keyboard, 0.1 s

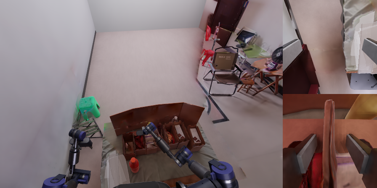R -2 1297 645, -6 90 43, 99 -1 15, 42. L -530 1179 438, -1 100 1, 100 1 5, 90. Camera 1464, -1 73 69, 100 2 0

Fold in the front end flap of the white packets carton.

R> d5 r13 s19 k1 x2
